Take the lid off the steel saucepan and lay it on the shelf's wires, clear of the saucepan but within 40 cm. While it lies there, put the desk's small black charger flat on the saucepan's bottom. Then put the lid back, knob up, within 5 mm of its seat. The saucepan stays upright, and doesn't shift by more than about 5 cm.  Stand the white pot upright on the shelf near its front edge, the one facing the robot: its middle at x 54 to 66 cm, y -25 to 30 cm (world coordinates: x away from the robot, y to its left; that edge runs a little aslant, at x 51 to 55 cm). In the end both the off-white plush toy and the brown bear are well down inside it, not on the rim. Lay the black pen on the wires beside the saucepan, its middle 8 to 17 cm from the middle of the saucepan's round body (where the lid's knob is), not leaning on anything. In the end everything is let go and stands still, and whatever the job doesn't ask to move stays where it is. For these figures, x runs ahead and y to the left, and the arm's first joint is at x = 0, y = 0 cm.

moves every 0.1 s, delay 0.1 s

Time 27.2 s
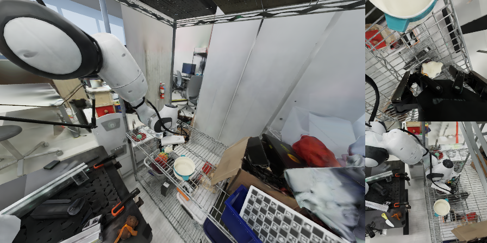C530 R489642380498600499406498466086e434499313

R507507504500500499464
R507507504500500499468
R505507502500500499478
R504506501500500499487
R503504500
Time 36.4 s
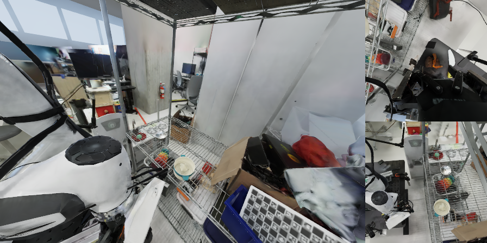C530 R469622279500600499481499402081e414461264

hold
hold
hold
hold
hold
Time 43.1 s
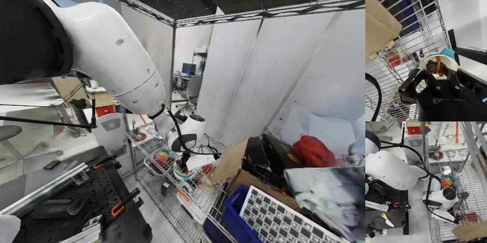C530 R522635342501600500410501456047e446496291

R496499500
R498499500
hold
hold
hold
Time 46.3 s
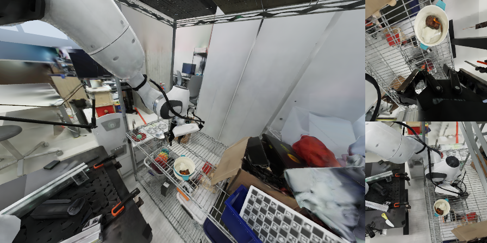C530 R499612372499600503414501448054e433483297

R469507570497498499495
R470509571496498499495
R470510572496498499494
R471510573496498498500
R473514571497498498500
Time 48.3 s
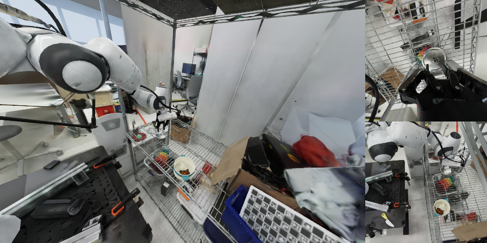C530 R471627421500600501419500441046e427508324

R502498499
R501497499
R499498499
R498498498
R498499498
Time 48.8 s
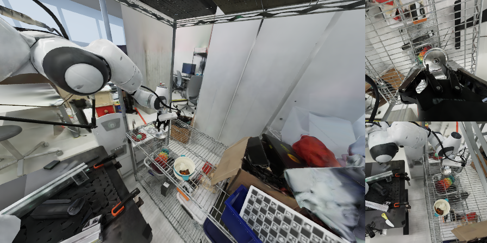C530 R472627422500600500419500441046e427509325

R498499498
R498499498
R498499498
R498499498
R497508495
R495517491
R496522491
R500523494
R504521498
R506518501503500499500
R506513503503500499500
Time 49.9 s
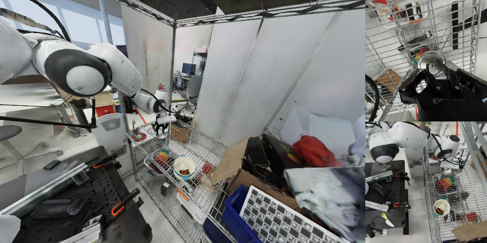C530 R469633418498600497419497441046e427510325

R506509504503499499500
R506506505503499498500
R506504506503499498500
R505504506503499498500
R505504506503499498500
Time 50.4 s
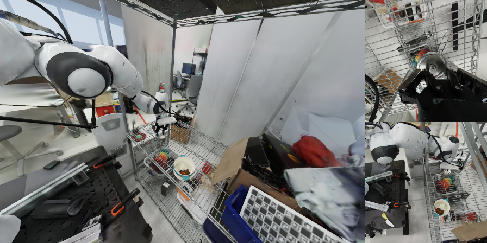C530 R470635418498600497419497441046e428511325

R504504504503499499500
R503504502
R502503501
hold
hold
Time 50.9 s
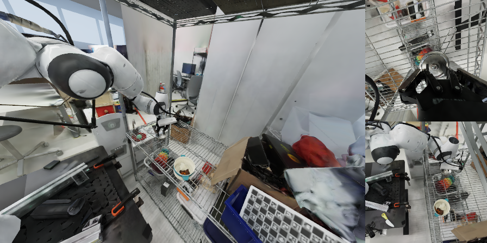C530 R471636419500600500419500441046e428512325

hold
hold
hold
hold
hold
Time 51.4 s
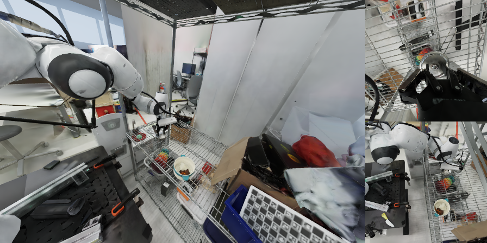C530 R471636419500600500420500440046e428512325

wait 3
R499502499
R499503499
R499503499500501500460
R499503499500501500460
R499503499500501500460
R499504498499501500467
R497505498499500501477
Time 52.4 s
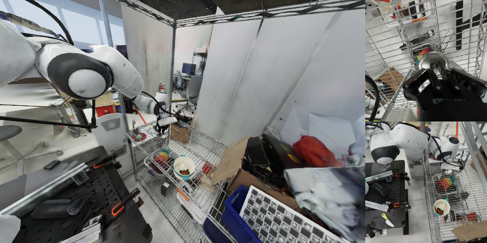C530 R472635419500600501420501441019e428512325

R496505497499500501484
R496505497499500501484
R496505497499500501484
R496505497
R496505498
R496505497
R496505497
R496495498
R496485498
R493474494
R489462491
R479460480
R470459470
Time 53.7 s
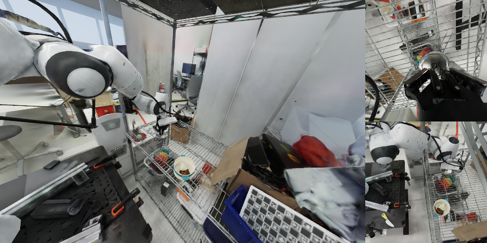C530 R471635419500600501420500441016e428511324

R457467456
R447475445
R447486443
R451493445499503499490
R465503457499503498490
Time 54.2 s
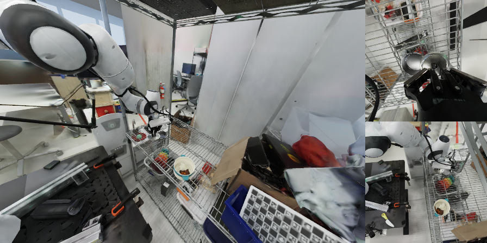C530 R457632406498600500421499439016e425496319

R478511469500503498490
R491512482500503497490
R500510491500503497490
R504506499500502497490
R505503503501502497490
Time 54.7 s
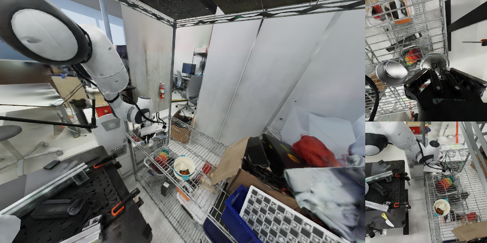C530 R448640395497600500421497439016e424493317

R505500506501502497490
R505498506500502497490
R505498506500502497490
R505498506500502497490
R505498506500502497490
R505498506500503497490
R505498506500503497490
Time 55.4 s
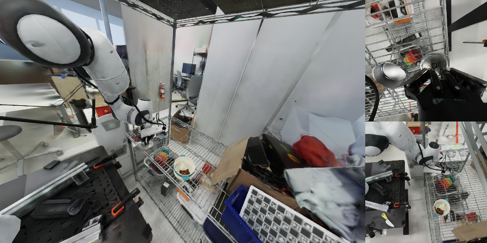C530 R448642395497600500421498439016e424494318

R505498506500502497490
R504498505
R503498504
R502498502
R502498501
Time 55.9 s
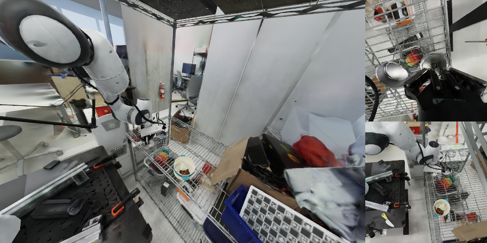C530 R449642396500600500419500441016e423494319

R501497500
R500497499
R499497499
R499498499
R499498499
R499498499
R499498499
R499498499
R499498499500500501528
R499498499500500501528
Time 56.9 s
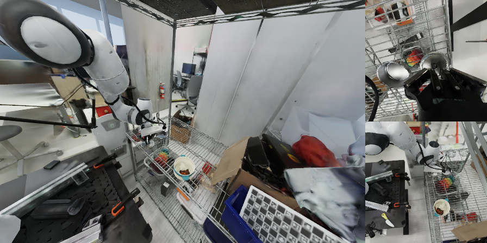C530 R449642397500600500419500441016e423495319

R499498499500500501527
R499498499500500501518
R499498498500500501509
R500498498
R500498498
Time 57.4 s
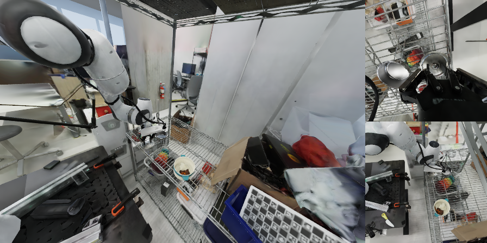C530 R449642397500600500419500441044e423495319

R499499498
R499499498
R498500497
R498500498
R499500498
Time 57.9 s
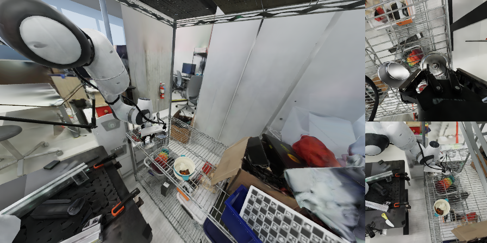C530 R450641397499600500419500441044e424494318

R499488498
R499477498
R497460497
R495447496500499501500
R483450488501496503500
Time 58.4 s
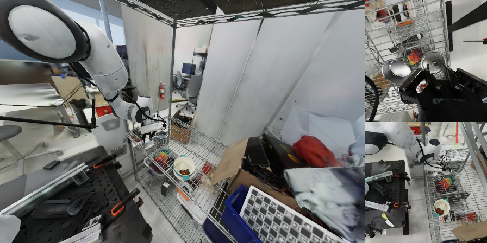C530 R449636397499600500419499441044e423491316

R471457480501493504500
R452472467502489507508
R438485457502486510508
R429492452503484511510
R426494451505484511500
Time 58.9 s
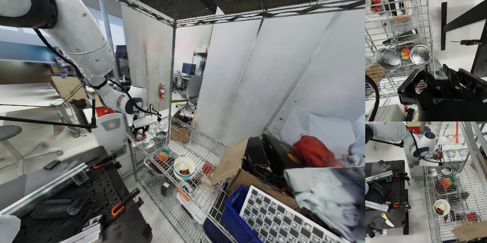C530 R435623389491600499428493431052e419479307

R427493452507483511509
R428492452508483511505
R429491452509484510509
R431491453510484509505
R432493454510484509507
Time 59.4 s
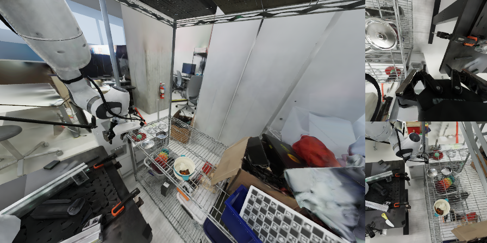C530 R405621371474596500447486416065e417471296

R433495455510484508500
R434499456511485508505
R434502458512486509500
R433506460512486509500
R430509463513487511500
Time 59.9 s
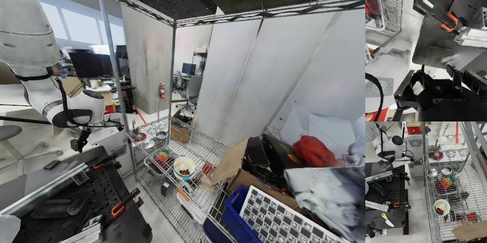C530 R378620351462593500470488405072e417467289

R431509469513488512500
R432509474513490513500
R443507483511492511500
R453506490509494509500
R471504499507497506500
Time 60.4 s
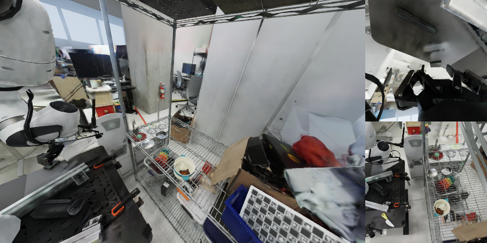C530 R357624337453588502486495401072e425473291

R484503506506500504500
R494502510505501502500
R498502512504502501500
R499502511504502501500
R500501511504502501500
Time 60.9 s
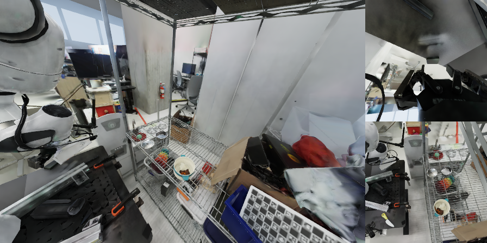C530 R350624334448586503490498401072e428478295

R499501509503501501500
R498501507
R499501505
R499500504
R500500503
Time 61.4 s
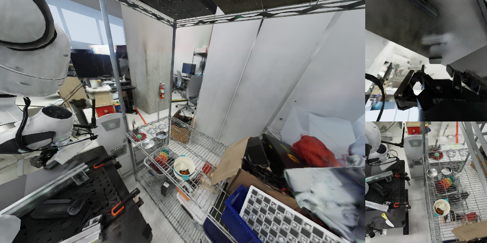C530 R350625336448585506489500401072e430480296

hold
hold
hold
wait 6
R498507494
R494513490
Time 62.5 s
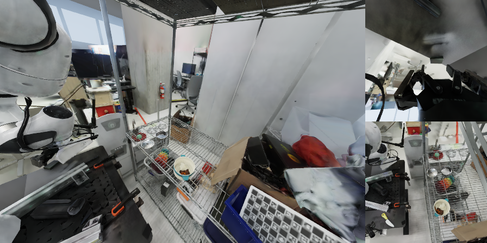C530 R350625337448585506489501401072e430481297

R491519491
R487520494
R486519498
R488517502
R492512504
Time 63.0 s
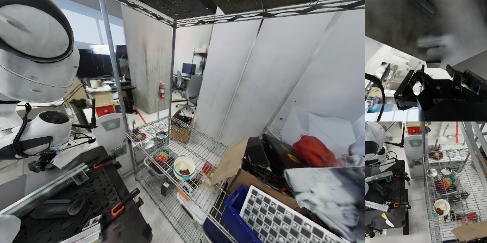C530 R348631333449586505490500400072e429485305

R495507504
R497504504
R498502503
R498501503501501501460
R498501502501501501460
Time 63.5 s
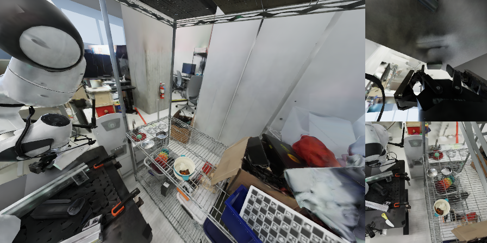C530 R347633334448586505490500400070e429488308

R498501502501501501460
R499501501500501501460
R499501500500501501460
R500501500500500501460
R500501500500500501460
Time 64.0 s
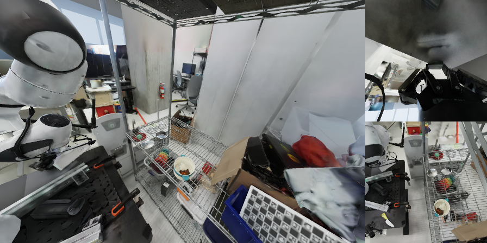C530 R346633334448585506490501401048e430489308

hold
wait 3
R503493500
R504486501
R515481505500501501490
R525478508499502501490
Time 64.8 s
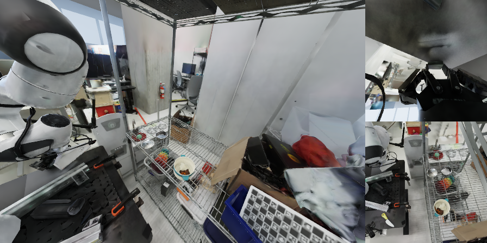C530 R346633335447585507489502401048e431489308

R545479515498503499490
R560481522497505496490
R570485531495506494490
R574489536493508492490
R574491539492509491490
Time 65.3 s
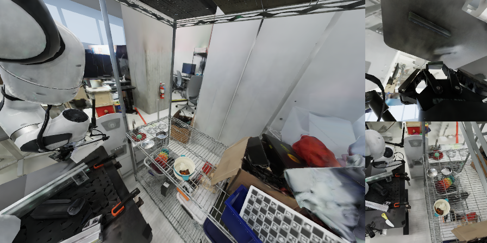C530 R362627346447584512480502402048e436483292

R572491541491510491490
R571491541490511491490
R572492540490512491490
R573493541490513491490
R571493542490513491490
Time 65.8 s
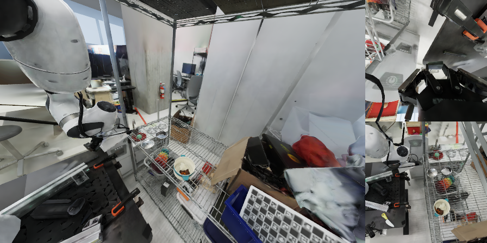C530 R390625363455588515465499406048e434479288

R569492544490513491490
R568490546490513492490
R568488547491514492490
R568488548491514492490
R568488549492514492490
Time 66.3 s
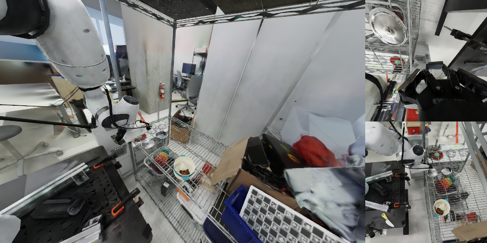C530 R417625380465592516449496414048e432480294

R567489550492515493490
R566491552493515494490
R566492554494515495490
R566493555494516495490
R567493556495516495490
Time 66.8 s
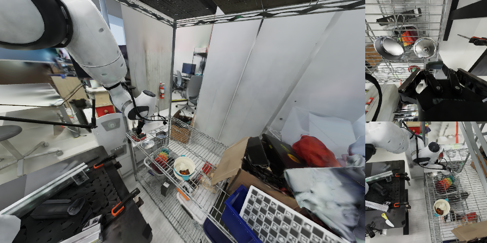C530 R443623397476596517435497424048e431485302

R565493556495516495490
R563492555496515495490
R553491549496513496490
R544491543496512496490
R527491531497509497490
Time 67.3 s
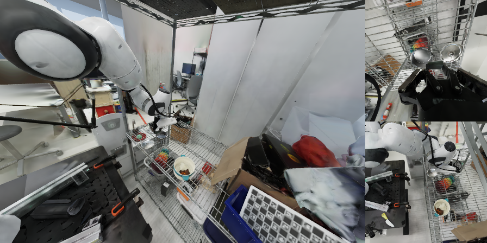C530 R466623412484597518423499436048e434496311

R514490522497506498490
R504489514497504499490
R501487510497503499490
R500485508497503499490
R499484507497503499490
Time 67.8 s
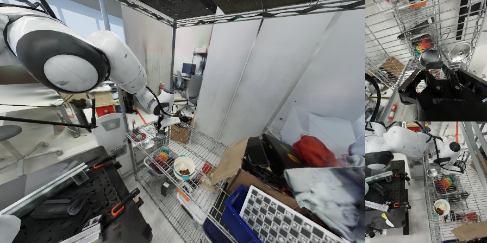C530 R472625418486597518420500439048e435502314

R498486506498503499490
R498489503
R498493499
R499496497
R500498496
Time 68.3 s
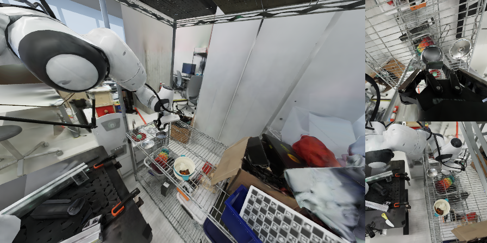C530 R471621420488598517419500441048e434502315

R499499496
R499500496
R499500496
R499500496
R499500497
hold
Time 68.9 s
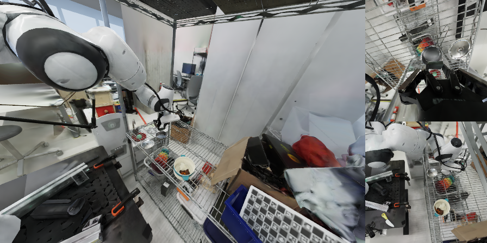C530 R472621419487598516419499442048e433502315

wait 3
R500500502
R500500502
R500500502
R501500502
R501500502
R501510505
R502520507
R502533508
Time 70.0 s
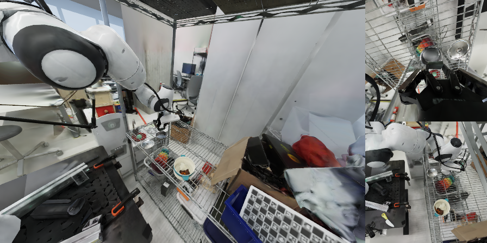C530 R471621419487598516419499442048e434502315

R503545509502499500490
R504545509
R506541509
R507532509
R508524510
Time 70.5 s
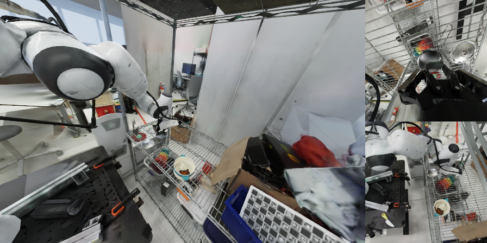C530 R470631418486598517418499442048e435507316

R508519510
R508516509
R507513509
R507511508
R507510508
